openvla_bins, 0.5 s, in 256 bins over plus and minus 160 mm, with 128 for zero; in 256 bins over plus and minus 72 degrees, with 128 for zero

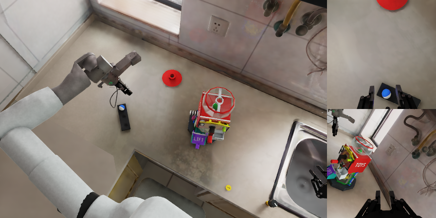R 469 191 679, -47 -77 43, 71 -62 -34, 16. L -170 -91 1021, 25 21 95, 65 69 -32, 42. Camera 1024, 0 -41 -91

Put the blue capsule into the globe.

128 128 128 128 128 128 60 94 179 153 126 120 122 154
